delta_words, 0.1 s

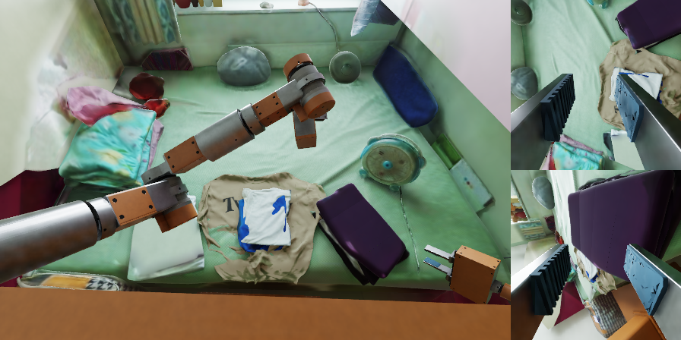R 581 826 267, -55 49 68, 22 87 -45, 46. L 133 460 499, 23 86 45, 7 45 -89, 35. Base. Camera 1022, 0 79 61, 100 1 0

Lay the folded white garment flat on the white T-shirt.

R right 5 up 20 near 5 tipaway 0 open 1 L right 0 tipaway 0 open 1 B500500500
